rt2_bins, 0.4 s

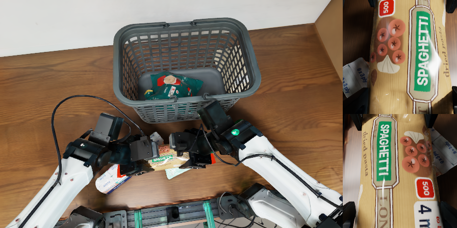R 174 -50 142, 1 65 -76, 100 -4 -2, 78. L 176 54 136, -1 -65 -76, -100 -1 2, 76. Camera 21 -1 830, 39 -5 -92, -13 -99 0

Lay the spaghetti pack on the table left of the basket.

0 128 129 130 130 128 129 6 128 130 125 132 129 128 173
